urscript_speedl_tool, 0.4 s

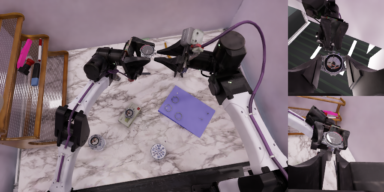R 41 501 347, -97 1 26, 24 -28 93, 18. L 8 510 358, 95 -19 -25, 27 4 96, 50. Camera 891, -1 92 39, 100 1 0

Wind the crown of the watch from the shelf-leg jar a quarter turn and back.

speedl(in_tool([0.002, 0.000, 0.000, 0.01, 0.00, 0.00]), a=5) # right
rq_move(201) # right
speedl(in_tool([-0.002, -0.002, 0.001, 0.00, 0.00, 0.00]), a=5) # left
rq_move(232) # left
